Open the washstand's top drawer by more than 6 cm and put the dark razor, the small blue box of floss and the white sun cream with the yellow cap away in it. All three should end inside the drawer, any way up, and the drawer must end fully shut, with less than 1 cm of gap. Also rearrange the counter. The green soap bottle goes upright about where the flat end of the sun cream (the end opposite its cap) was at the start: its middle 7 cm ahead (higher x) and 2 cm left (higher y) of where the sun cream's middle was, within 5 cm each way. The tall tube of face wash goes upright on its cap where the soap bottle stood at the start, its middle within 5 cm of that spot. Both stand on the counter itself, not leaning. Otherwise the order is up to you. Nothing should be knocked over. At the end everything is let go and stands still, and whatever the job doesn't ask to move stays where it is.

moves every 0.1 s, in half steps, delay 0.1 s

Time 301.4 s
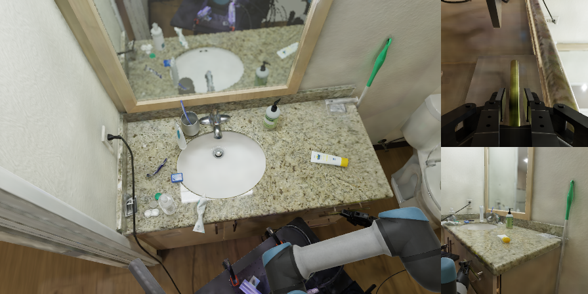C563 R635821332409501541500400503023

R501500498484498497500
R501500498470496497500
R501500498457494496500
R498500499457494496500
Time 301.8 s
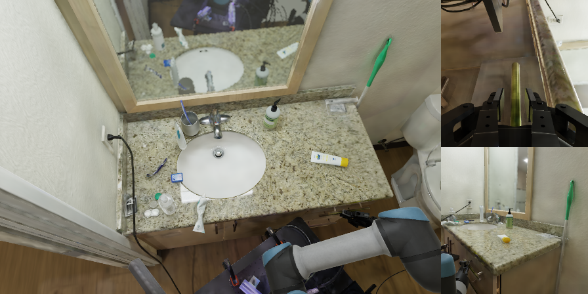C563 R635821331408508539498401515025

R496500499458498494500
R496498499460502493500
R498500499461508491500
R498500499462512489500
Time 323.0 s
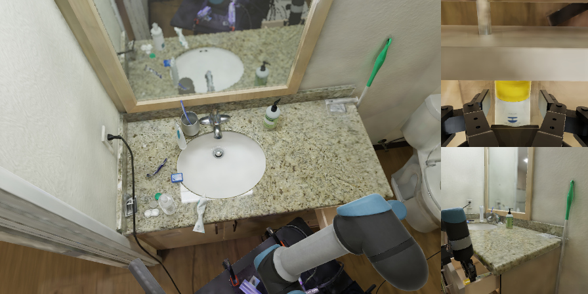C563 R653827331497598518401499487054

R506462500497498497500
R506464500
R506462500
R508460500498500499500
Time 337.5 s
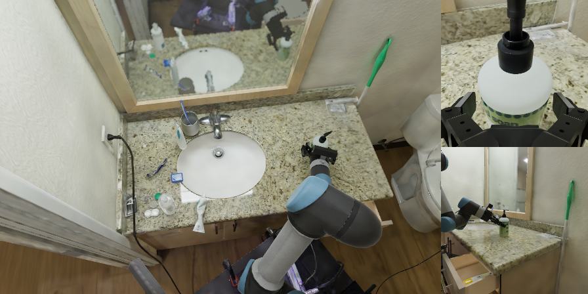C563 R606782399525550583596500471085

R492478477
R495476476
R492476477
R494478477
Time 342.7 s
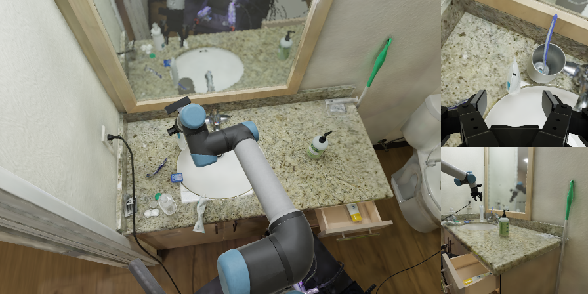C563 R456740399475588539585500553062

R498498501
hold
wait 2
R487542521500508500500
R463628556500522500500
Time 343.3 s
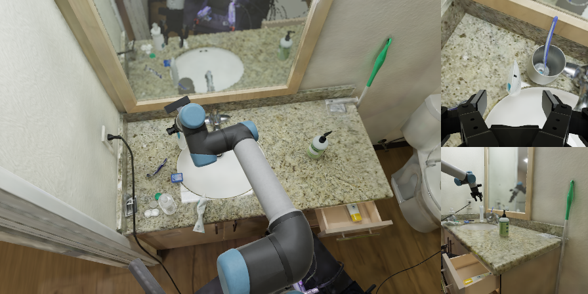C563 R455740400475588540585500553062

R451664567500526500500
R467612540500518500500
R490534512
hold
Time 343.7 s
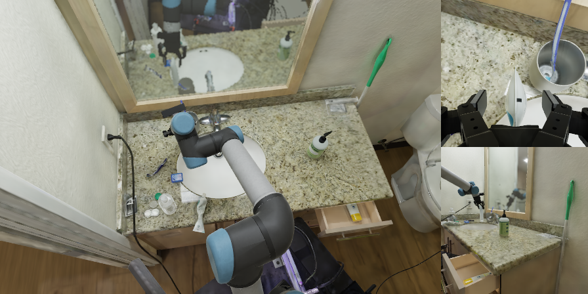C563 R449762408480588543591500542062

hold
hold
R500500500500500500460
R500500500500500500460
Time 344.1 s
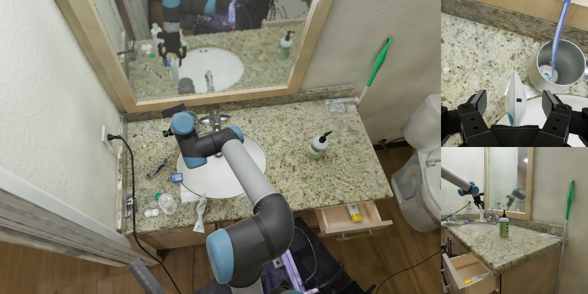C563 R449762408480588543591500542060

R500500500500500500460
R500500500500500500460
R500500500500500500470
R500500500500500500476
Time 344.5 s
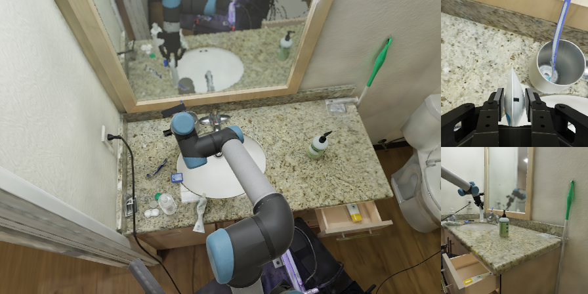C563 R449762408480588543591500542023

R500500500500500500476
R500500500500500500477
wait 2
R500488500
R500476500
R500466500
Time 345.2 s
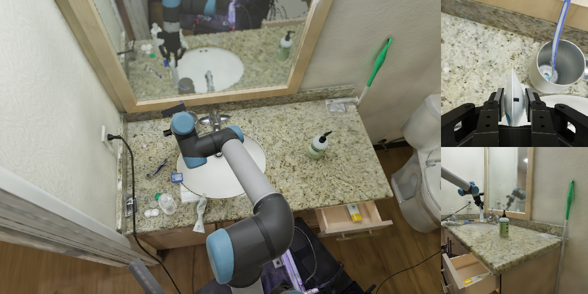C563 R449761408480588542591500542023

R500464500
R500462500
R500462500
R499472502
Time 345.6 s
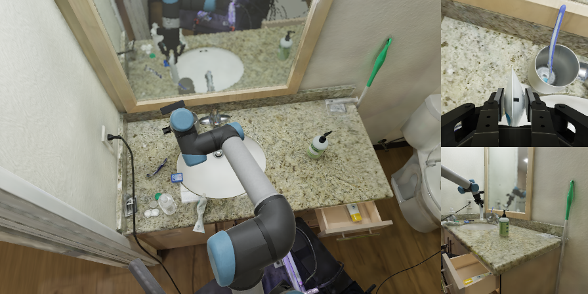C563 R449756408480588542591500542023

R499482502
R499492502
R500494500
R500494500
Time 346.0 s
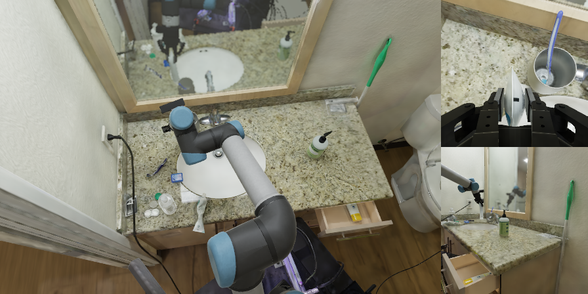C563 R449754408480588542591500542023

R500494500
R500496500
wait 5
R537486502500504500490
R625456499500514500490
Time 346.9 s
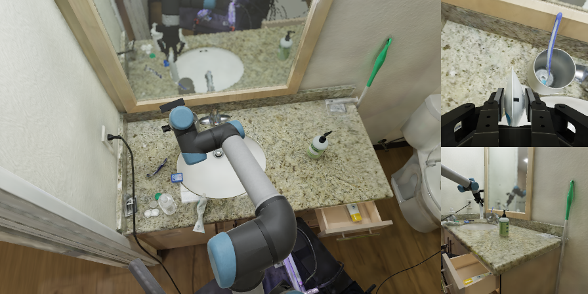C563 R449753408480588543591500542023

R730426484498528499490
R785416459498536499490
R769432437498536499490
R686460442498526499490
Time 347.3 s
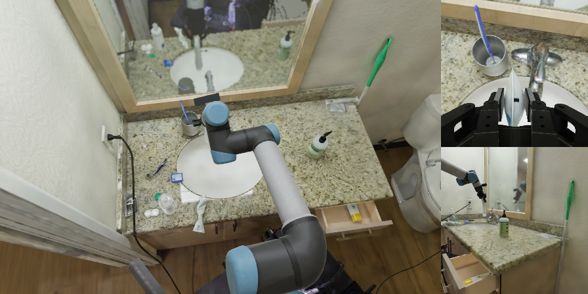C563 R488739405488588546597500526023

R589490466498512499490
R522506488
R503514497
R503514497
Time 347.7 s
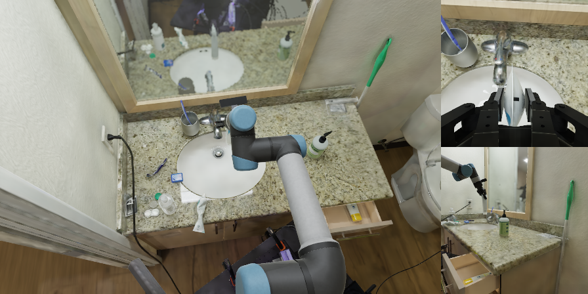C563 R505734399491588547598500518023

R503514497
R501510498
R501506498
R501504498
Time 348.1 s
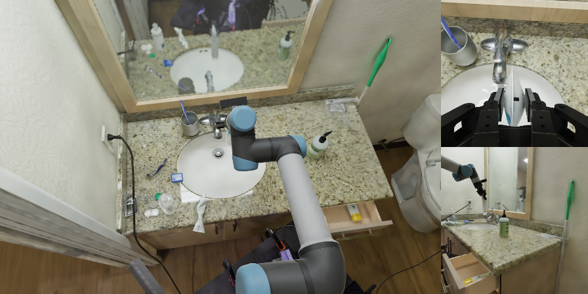C563 R505735399491588546598500518023

hold
hold
hold
R524508530500506500490
R592528600500518500490
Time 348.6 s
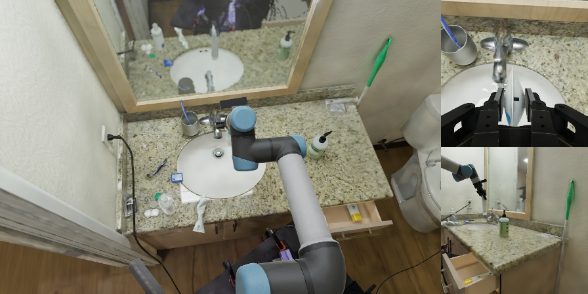C563 R505736399492588546598500518023

R682556681500534500490
R648542642502528501490
R679554642502530501490
R691560629502530501490
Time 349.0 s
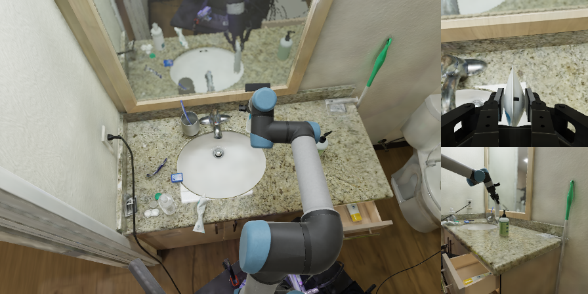C563 R530745423499589546600500502023

R667552612501526498490
R601530561502516499490
R535504523502506499490
R527500521
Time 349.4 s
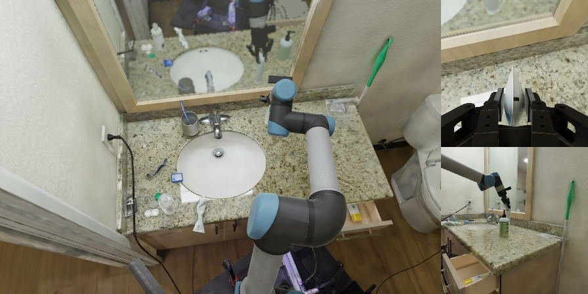C563 R555754439505589546599500489023

R500490506
R500488506
R500490506
R500490506
R499492504
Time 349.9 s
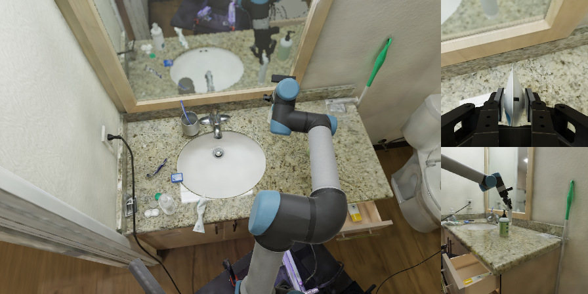C563 R557754440506589546599500488023

R499496502
hold
hold
R500510500
R500522500
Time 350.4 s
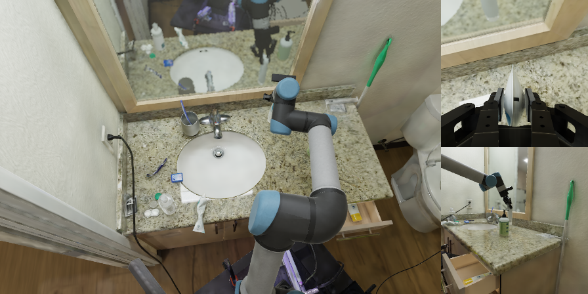C563 R557754440506588547599500487023

R500534500
R499540498
R499536496
R497530495
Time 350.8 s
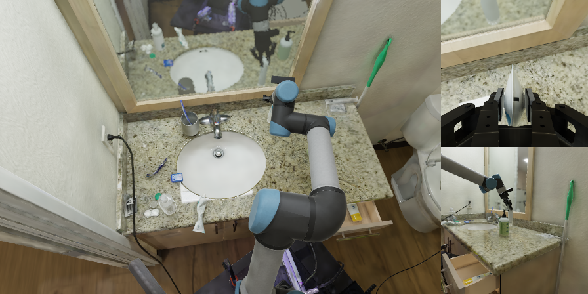C563 R557758441506588548599500487023

R499522496498500501539
R500520494498500501539
R500518494498500501539
R500516494498500501529
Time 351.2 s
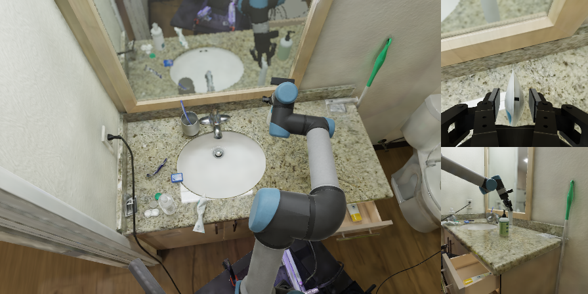C563 R557759441506588548599500488039

R500514494498500501517
R500514494498500499505
R499504489
R500488487
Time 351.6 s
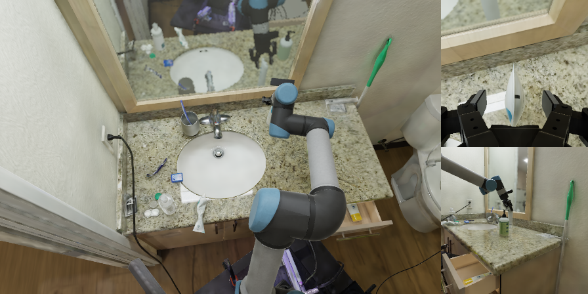C563 R557760441506588547599500487062

R498476485
R498474485
R498472485
R498472485
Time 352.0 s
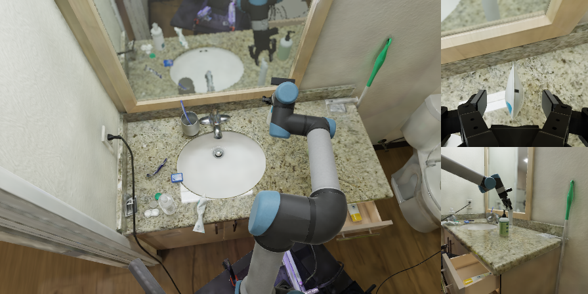C563 R557756439506588547599500487061

R498472485
R498472485
R498470485
R498470485
